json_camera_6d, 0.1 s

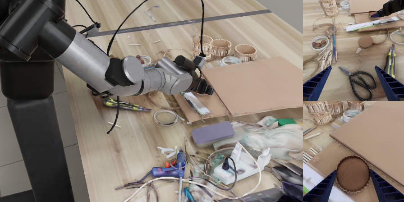R 202 -53 1475, 46 5 89, 83 34 -45, 76. L -181 -160 1494, 81 37 44, 16 60 -79, 103. Camera 891, 0 -80 -60
{"right": {"position": [0.202, -0.053, 1.475], "rotation": [0.321, -0.940, -0.117, 0.827, 0.338, -0.449], "gripper": 0.076}, "left": {"position": [-0.181, -0.160, 1.494], "rotation": [0.559, -0.710, -0.428, 0.156, 0.597, -0.787], "gripper": 0.103}}

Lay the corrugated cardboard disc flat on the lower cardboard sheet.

{"right": {"position": [0.205, -0.050, 1.478], "rotation": [0.319, -0.940, -0.118, 0.826, 0.337, -0.451], "gripper": 0.065}, "left": {"position": [-0.181, -0.160, 1.494], "rotation": [0.559, -0.710, -0.428, 0.156, 0.597, -0.787], "gripper": 0.103}}
